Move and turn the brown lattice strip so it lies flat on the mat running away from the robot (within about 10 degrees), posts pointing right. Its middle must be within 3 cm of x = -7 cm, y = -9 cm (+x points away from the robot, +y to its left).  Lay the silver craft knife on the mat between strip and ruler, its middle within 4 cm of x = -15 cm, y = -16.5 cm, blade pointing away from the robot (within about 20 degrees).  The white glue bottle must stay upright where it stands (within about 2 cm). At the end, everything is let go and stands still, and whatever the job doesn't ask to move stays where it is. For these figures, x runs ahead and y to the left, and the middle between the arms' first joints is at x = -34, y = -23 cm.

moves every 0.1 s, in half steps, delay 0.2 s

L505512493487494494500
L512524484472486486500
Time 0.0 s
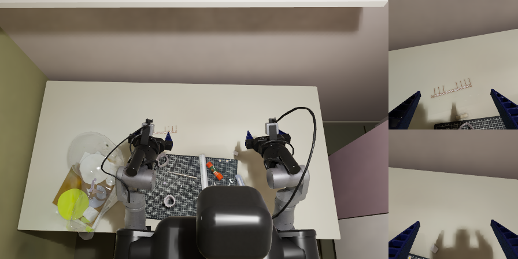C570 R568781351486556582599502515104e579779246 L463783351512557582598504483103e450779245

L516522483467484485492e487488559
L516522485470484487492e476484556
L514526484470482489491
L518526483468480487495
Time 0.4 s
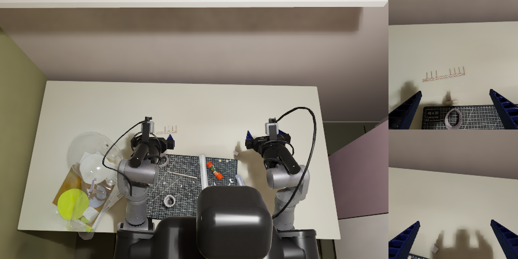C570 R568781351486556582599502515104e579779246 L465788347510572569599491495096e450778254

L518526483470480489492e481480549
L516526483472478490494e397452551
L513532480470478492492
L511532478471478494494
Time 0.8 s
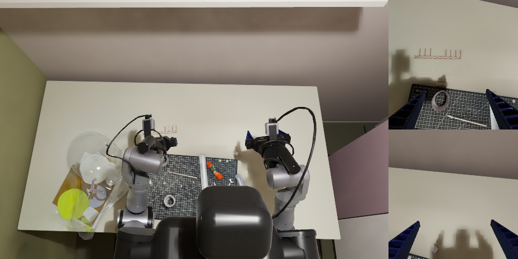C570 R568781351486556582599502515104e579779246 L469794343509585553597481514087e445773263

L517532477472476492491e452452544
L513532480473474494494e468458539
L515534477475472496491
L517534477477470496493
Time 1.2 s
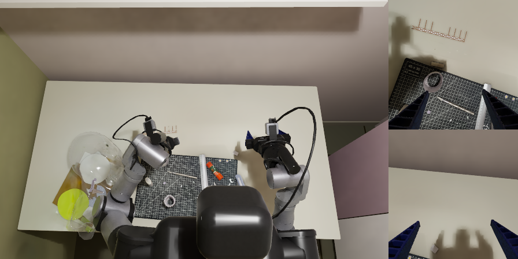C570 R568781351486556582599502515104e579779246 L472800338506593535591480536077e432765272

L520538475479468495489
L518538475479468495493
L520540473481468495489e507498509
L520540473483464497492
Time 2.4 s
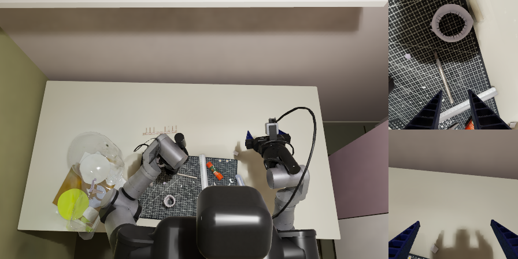C570 R568781351486556582599502515104e579779246 L485825322501600505536495593036e438766273

L506522489496490503493
L512522484496492501500
L510518488496492501500
L506516489496494501500e488486512
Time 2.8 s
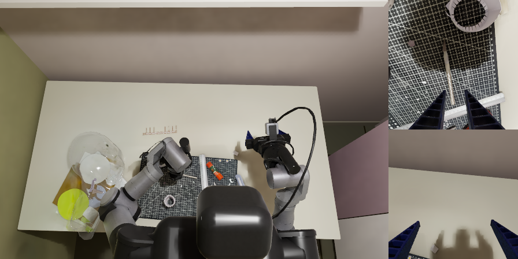C570 R568781351486556582599502515104e579779246 L488829319501600503527497596029e438766274

L505512491498494500500e480480517
L499510496
L505510493498496500500
L505510493
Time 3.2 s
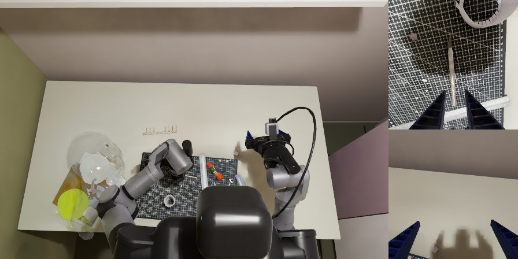C570 R568781351486556582599502515104e579779246 L489832317500600501524499597029e437765275

L505510493498496500500e490486512
L501506496e488486512
L494502503
hold
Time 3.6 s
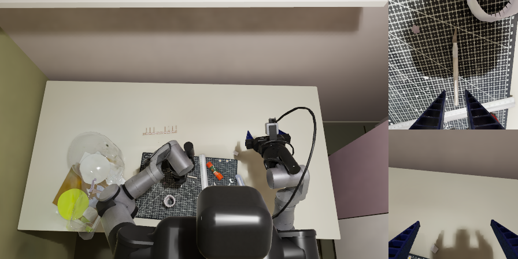C570 R568781351486556582599502515104e579779246 L490833315501600500521500598029e436764276

hold
L498504500
L494508501
L494512501
L494510501e489488510
L494510501e488484512
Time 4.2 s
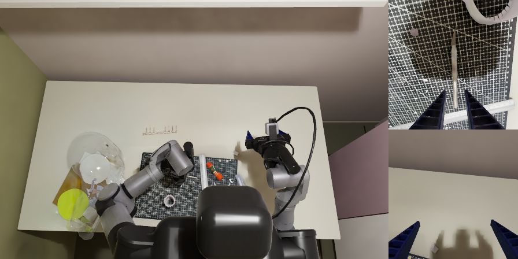C570 R568781351486556582599502515104e579779246 L489834316501600500521500598029e435763277

L494510503502502502500
L496512501
L496508501
L496508499
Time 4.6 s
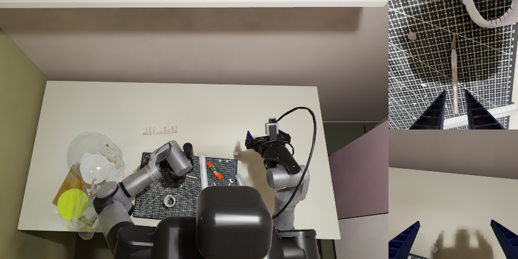C570 R568781351486556582599502515104e579779246 L489836316500600501521499598029e434762277

L498512498e495492507
L498514498e497492507
L496508503
L498506502
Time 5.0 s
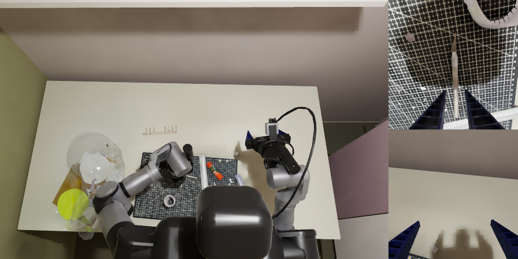C570 R568781351486556582599502515104e579779246 L488838316500600501521499598029e434761278

L500506500
L500506500
L500508500
L500508500
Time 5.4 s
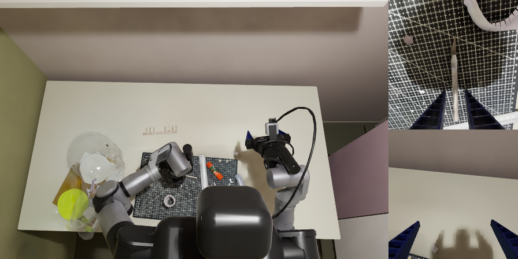C570 R568781351486556582599502515104e579779246 L488839316500600501521499598029e434761278

L500508498
L500508498
L500508498
L500500500
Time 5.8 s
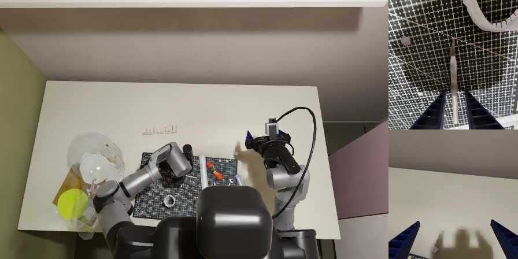C570 R568781351486556582599502515104e579779246 L488841316500600501521499598029e434761278

hold
L500498500
L500496500
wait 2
L500498500500500500494
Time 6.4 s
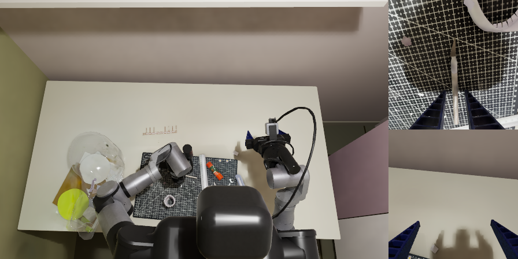C570 R568781351486556582599502515104e579779246 L488840316500600501522500598029e434761278

L500498500500500500494
L500498500500500500488
L500498500500500500488
L500500500500500500489
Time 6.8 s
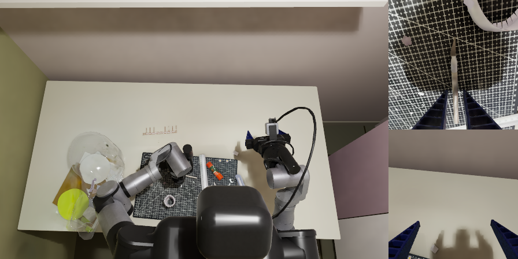C570 R568781351486556582599502515104e579779246 L488840316500600500522500598020e434761278

L500500500500500500492
L500500500500500500494
L500500500500500500495
L500500500500500500495
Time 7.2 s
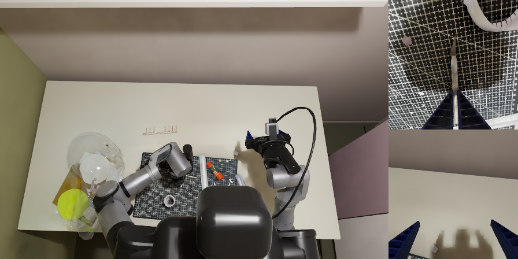C570 R568781351486556582599502515104e579779246 L488840316500600501522500598007e434761278

L500500500500500500495
L500490500500500500504
L500482500
L500456502
L500436502
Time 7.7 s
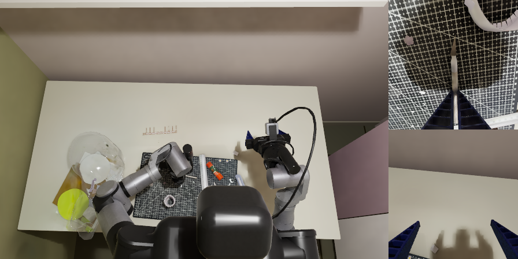C570 R568781351486556582599502515104e579779246 L488838316500600500522500598007e433760278

L503454504
L502486502
hold
hold
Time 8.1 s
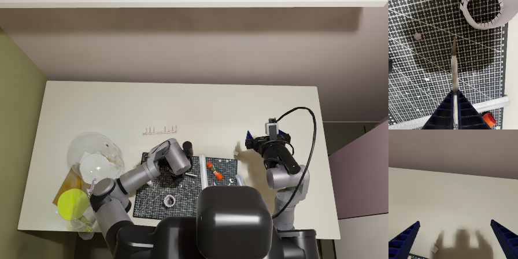C570 R568781351486556582599502515104e579779246 L488830316500600501522499598007e432758280

hold
L505500483500516500500
L513500468500534500500
L518500461500540500500
L516500461500540500500
L516498463500542500500e494482513
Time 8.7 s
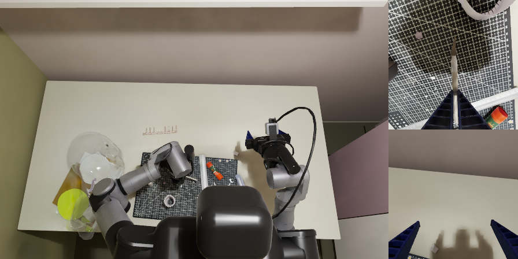C570 R568781351486556582599502515104e579779246 L490830311500600501539499592007e431758280

L516498463500542500500e495480517
L515498465500540500500
L516498463500540500500
L516500463500540500500
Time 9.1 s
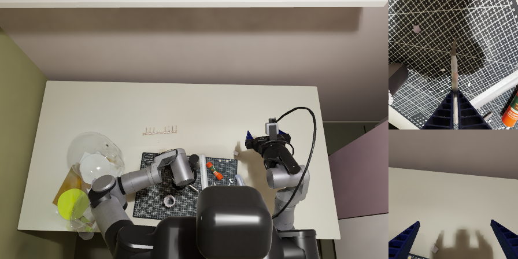C570 R568781351486556582599502515104e579779246 L493830304500600500565500576007e431756282

L518500463500542500500
L518502463502542500500
L519504465502540500500e508490515
L518508463500540500500e511490517
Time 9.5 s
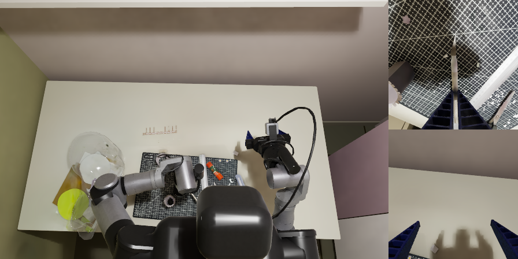C570 R568781351486556582599502515104e579779246 L496830296500600501584500554007e432755283

L517508465500542500500
L517514465500540500500
L514518472500536500500
L509514482500524500500
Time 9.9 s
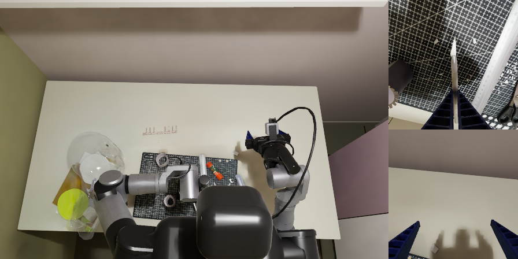C570 R568781351486556582599502515104e579779246 L499832289500600500596500528007e434754285

L505514493500514500500
L504518497502512500500
L502518498502512500500
L501516496500510500500
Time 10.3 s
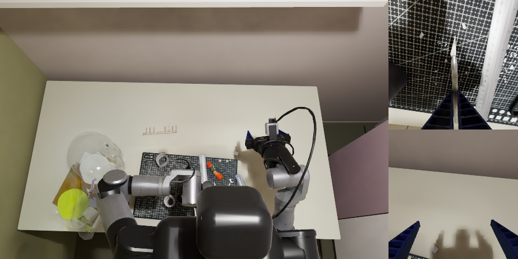C570 R568781351486556582599502515104e579779246 L500835286500600500599500515007e436755285

L502512498500506500500
L502512498
L502512498
L502514498
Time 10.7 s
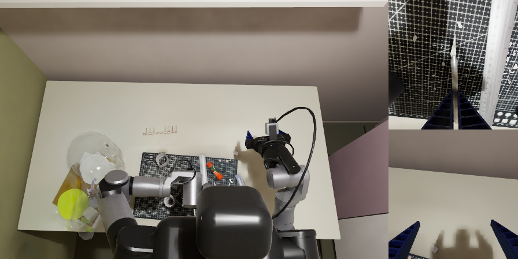C570 R568781351486556582599502515104e579779246 L501838286500600501600499510007e437756285

L502510500
L502504500498500500515
L502502500500500500515
L502500500500500500511
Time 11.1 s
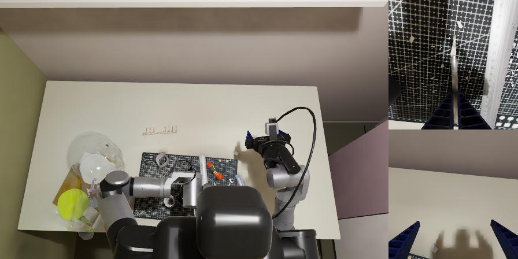C570 R568781351486556582599502515104e579779246 L501840286500600500600500510011e437756285

hold
hold
hold
hold
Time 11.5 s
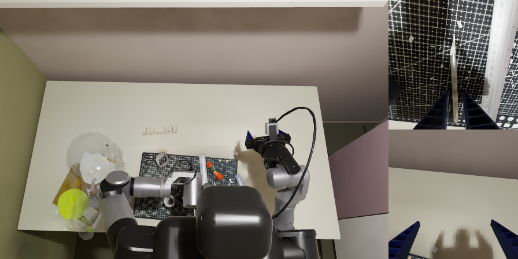C570 R568781351486556582599502515104e579779246 L501840286500600500600500510022e437756285

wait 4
L500484500
L500466502
L499456531504500499500
L496454553506502499500
L495466570508502499509
L495480574508500499509
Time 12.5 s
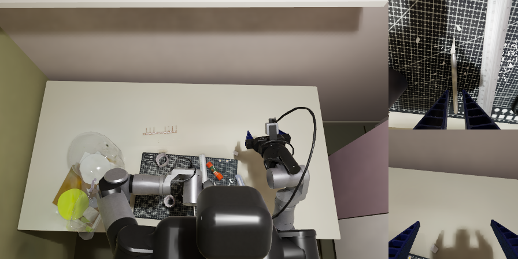C570 R568781351486556582599502515104e579779246 L500832290500600501600500509022e437753287

L494488576506498501505
L494492578506498501506
L494496578506498501506
L492498576506500501500
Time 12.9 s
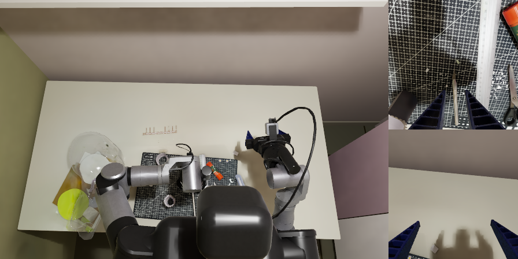C570 R568781351486556582599502515104e579779246 L499829305500600506600500508032e437749291

L495498547
L493498546504498499506
L487500561504500499506
L482498578506498499500e505498503
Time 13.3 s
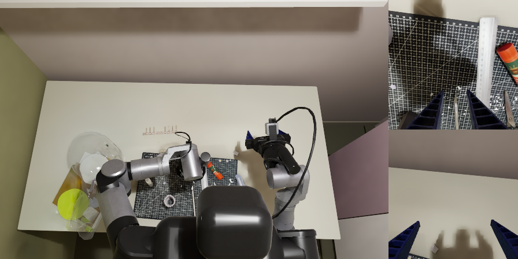C570 R568781351486556582599502515104e579779246 L498829316500600508600500508038e438746293

L487498549e504504499
L482500541504498499505
L474502553504500501505
L464500568506498501500
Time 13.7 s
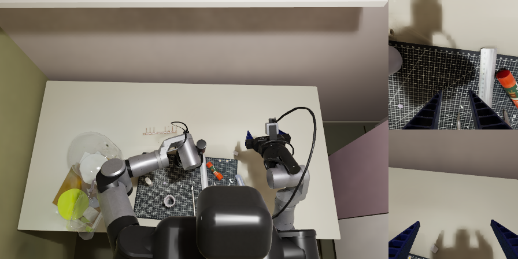C570 R568781351486556582599502515104e579779246 L496829326500599511600499508041e438745294

L479498544
L470498539504498501506
L461498549504500501506
L447498561506498501500
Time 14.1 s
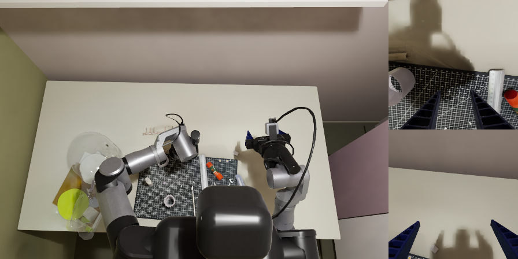C570 R568781351486556582599502515104e579779246 L490829337500599514600499507047e437744294

L467498538
L465498532504498499505
L454498540506500499505
L435500549506498501500
